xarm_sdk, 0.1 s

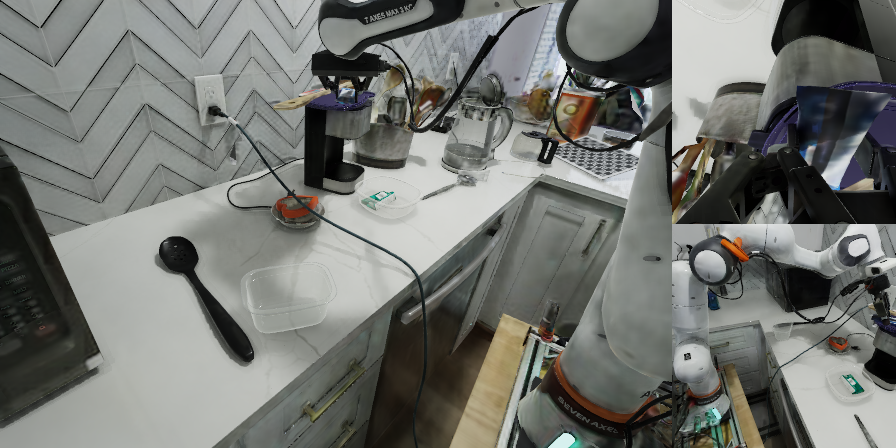R 665 -250 274, 19 -48 -86, 88 47 -7, 44. Camera 159 515 477, 47 -70 -54, -81 -59 6
arm.set_servo_cartesian([664.9, -250.4, 274.4, -175.3, 30.4, 120.7])
arm.set_gripper_position(423)

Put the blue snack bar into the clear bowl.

arm.set_servo_cartesian([647.2, -241.9, 340.5, -175.3, 30.4, 117.2])
arm.set_gripper_position(30)
